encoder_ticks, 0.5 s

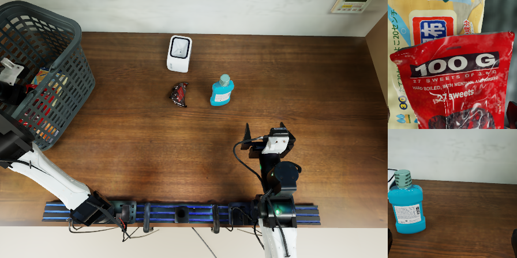R joints 1 0 2 -7 0 0, 243 -243 182, 100 1 -9, 2 -100 4, 96. L joints 44 127 114 -69 18 59, 364 537 116, 31 -14 -94, -26 -96 6, 96. Camera -29 -26 843, 37 -1 -93, 1 -100 1
2059,2048,2066,1972,2052,2045,96,2549,3494,3347,1261,2254,2714,96

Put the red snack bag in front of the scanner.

2059,2048,2066,1972,2052,2045,96,2568,3456,3231,1334,2254,2728,96
